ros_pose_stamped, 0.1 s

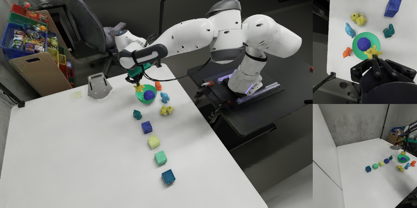R 598 -285 160, -11 13 -99, 98 18 -8, 5. Camera 774 399 894, -24 -54 -81, -91 41 0
pose: {position: {x: 0.5983, y: -0.2847, z: 0.1598}, orientation: {x: -0.639, y: -0.764, z: -0.014, w: 0.082}}
gripper: {position: 0.0052}

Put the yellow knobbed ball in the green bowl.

pose: {position: {x: 0.5970, y: -0.2861, z: 0.1589}, orientation: {x: -0.640, y: -0.763, z: -0.006, w: 0.089}}
gripper: {position: 0.0003}
